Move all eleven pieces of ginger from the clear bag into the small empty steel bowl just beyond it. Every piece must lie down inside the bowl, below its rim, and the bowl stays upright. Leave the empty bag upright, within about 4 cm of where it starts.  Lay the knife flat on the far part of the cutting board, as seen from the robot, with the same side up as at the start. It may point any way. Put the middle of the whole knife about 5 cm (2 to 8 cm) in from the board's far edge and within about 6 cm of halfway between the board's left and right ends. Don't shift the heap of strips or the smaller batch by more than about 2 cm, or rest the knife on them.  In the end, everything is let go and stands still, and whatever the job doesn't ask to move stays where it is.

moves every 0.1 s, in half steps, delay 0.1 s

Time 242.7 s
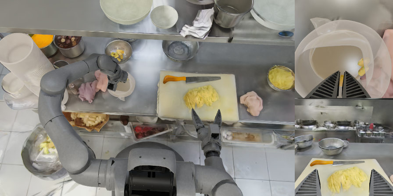C567 R576770345506536593600499494119e544721185 L466820410509596525406500535009e418682339

L493422482
L494388494508500500500
L492378506512500499500
L492416559522498501500
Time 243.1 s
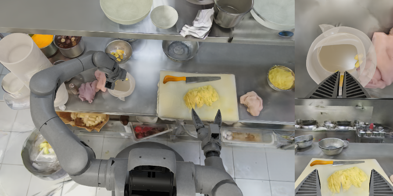C567 R576770345506536593600499494119e544721185 L465805408509596528406498535009e413676336

L491460607530498504500e496512500
L492490625532498504500e513534515
L491512617528496504500
L495516617526496504500
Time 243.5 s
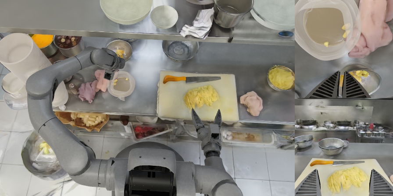C567 R576770345506536593600499494119e544721185 L463796429506588547406489533009e412676335

L499516618524498505500
L502544596514500503500
L507570574e574564531
L505572548e568560524
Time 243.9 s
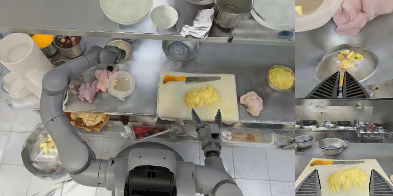C567 R576770345506536593600499494119e544721185 L462801451504580559406483530009e422683341

L504566528
L503538516
L504516508
L502506502500500500514
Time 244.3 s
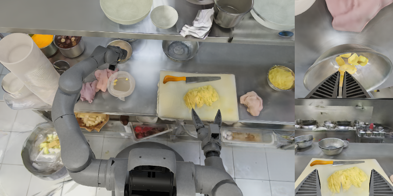C567 R576770345506536593600499494119e544721185 L463811457503581559406483530009e432691344

L500502502500500500512
L500500502500500500507
hold
hold
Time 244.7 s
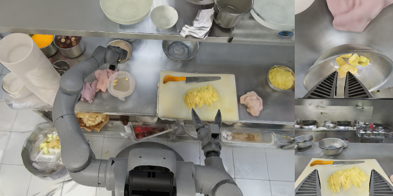C567 R576770345506536593600499494119e544721185 L463811457503581559406483530020e431691344

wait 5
L498462468
L496422438
L503418412498502496500
L506438397
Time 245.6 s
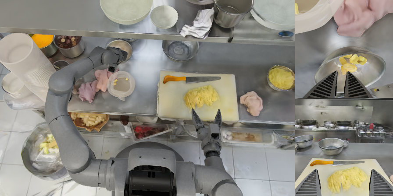C567 R576770345506536593600499494119e544721185 L463803448503581558406482530020e422686341

L513466385496504494500
L521480382496506494500
L519496385488504495500e441506460
L521508386480504495500e460508470
